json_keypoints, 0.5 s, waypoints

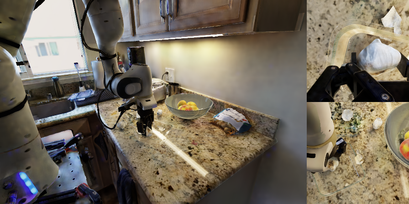R 450 79 31, 0 0 -100, 85 53 0, 63. Camera 123 -492 464, 51 77 -37, 82 -57 -5
{"arm": {"points": [449.5, 79.0, 150.9, 414.3, 57.6, 30.8, 484.8, 101.2, 31.0]}}

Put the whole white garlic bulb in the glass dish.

{"arm": {"points": [449.0, 79.0, 151.4, 409.1, 54.5, 31.3, 489.0, 104.4, 31.5]}}
